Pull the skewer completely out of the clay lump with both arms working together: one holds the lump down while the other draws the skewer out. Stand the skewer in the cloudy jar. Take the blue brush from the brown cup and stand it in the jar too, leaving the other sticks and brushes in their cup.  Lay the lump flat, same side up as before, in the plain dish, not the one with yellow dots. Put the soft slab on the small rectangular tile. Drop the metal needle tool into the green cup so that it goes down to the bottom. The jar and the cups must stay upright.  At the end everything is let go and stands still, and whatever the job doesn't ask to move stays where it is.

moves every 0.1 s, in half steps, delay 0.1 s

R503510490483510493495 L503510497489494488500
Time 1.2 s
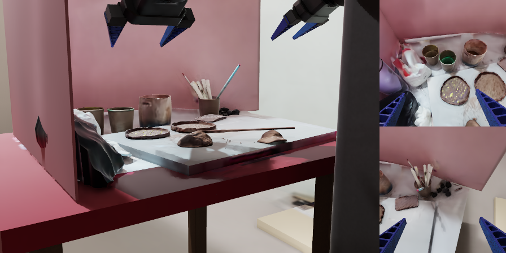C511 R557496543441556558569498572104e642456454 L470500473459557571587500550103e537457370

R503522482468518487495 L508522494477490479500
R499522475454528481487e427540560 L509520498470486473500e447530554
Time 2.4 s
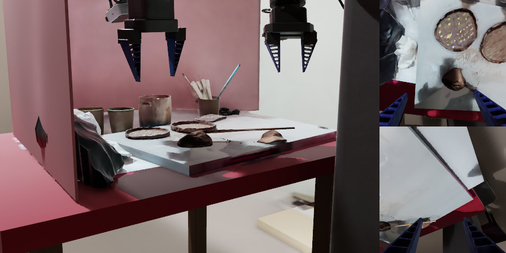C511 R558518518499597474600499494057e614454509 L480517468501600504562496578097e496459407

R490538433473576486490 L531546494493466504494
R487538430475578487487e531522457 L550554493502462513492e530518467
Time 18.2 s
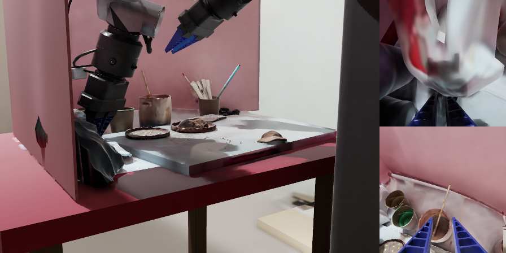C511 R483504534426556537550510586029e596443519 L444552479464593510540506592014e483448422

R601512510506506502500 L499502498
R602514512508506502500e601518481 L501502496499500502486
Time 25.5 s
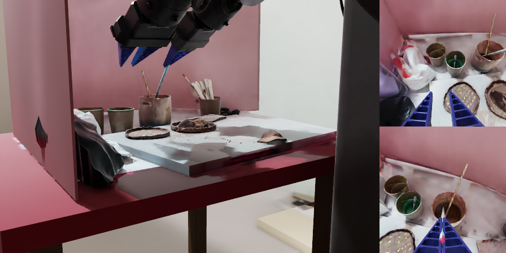C511 R481513520436560549559497581004e586452502 L464509479453558567581500558026e480440376

R500520500
R500508500
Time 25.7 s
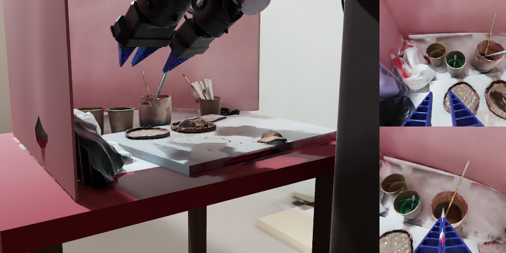C511 R481516520436559549559496581004e585453501 L464509479453558567581500558026e480440376

R501498498499500502525
R503498497499500502525
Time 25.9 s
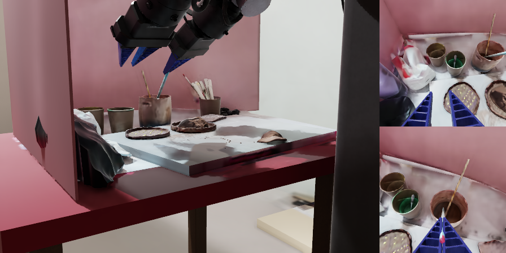C511 R481517520436559549559496581006e585453500 L464509479453558567581500558026e480440376

R501498496500500500518e497492512
Re493492510
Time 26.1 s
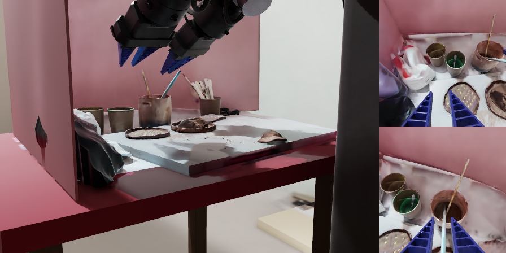C511 R481517519436559549559497581026e585453501 L464509479453558567581500558026e480440376

R498496501
hold
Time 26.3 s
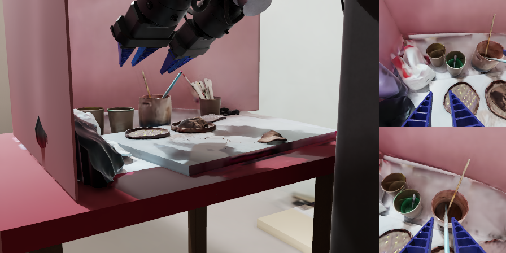C511 R481516519436559549559497581027e585452502 L464509479453558567581500558026e480440376

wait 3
R516480486
R534458474
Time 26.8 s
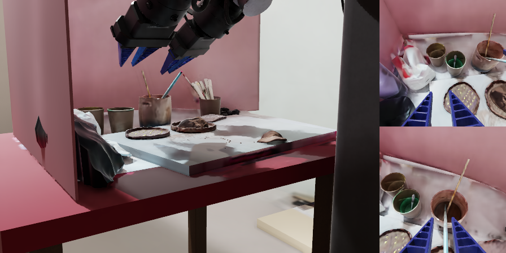C511 R482516519436559549559496581027e586452502 L464509479453558567581500558026e480440376

R548452455500496500500
R557454447500492500500
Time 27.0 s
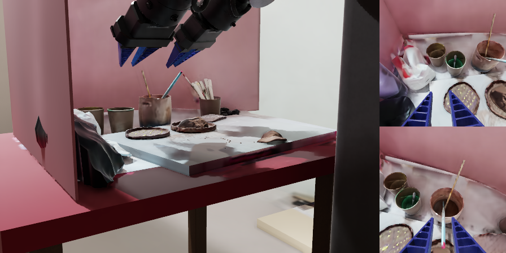C511 R486511517436559549559496581027e589453504 L464509479453558567581500558026e480440376

R571492439499466487509
R581528434499442475509
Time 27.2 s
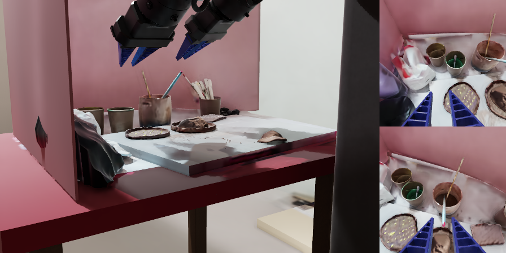C511 R492508511435560545553495584029e595453507 L464509479453558567581500558026e480440376

R590550432500434471512
R585550428499432473507
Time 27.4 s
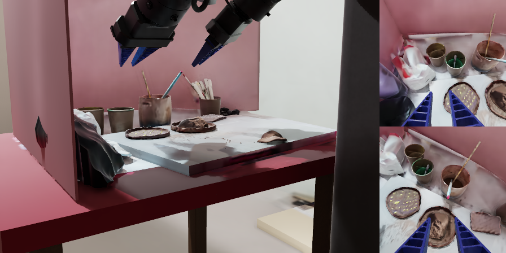C511 R502512505433568531533490594037e603450513 L464509479453558567581500558026e480440376

R588554431500432471511
R587554435502432471508
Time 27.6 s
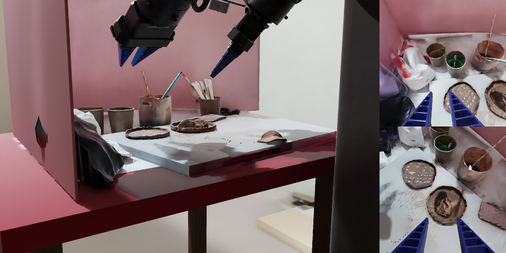C511 R511518497435575514507488599043e607445520 L464509479453558567581500558026e480440376

R587554435502432471511e502460536
R589556436500432471508e488464528
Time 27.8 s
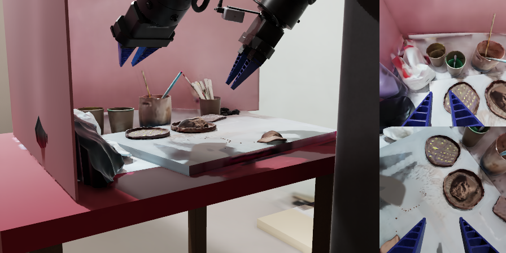C511 R520524490442581498481488597050e608440525 L464509479453558567581500558026e480440376

R589556436500434471511
R591558445502436471508
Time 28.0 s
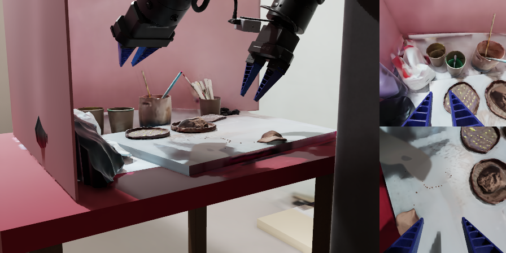C511 R530530482453587485456492590057e606437527 L464509479453558567581500558026e480440376

R568544457502450478508
R547532474502464484500
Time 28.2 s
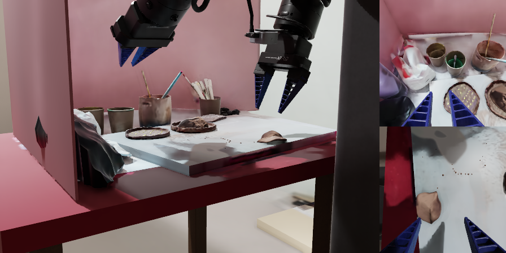C511 R538535476466591476437497578063e602434528 L464509479453558567581500558026e480440376

R520516487502482492500e489504495
R506506500e505510495
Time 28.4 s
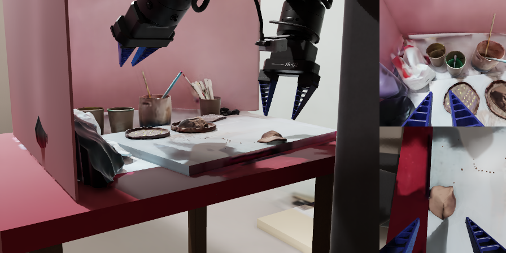C511 R542538474473593473429500570066e598433528 L464509479453558567581500558026e480440376

hold
hold
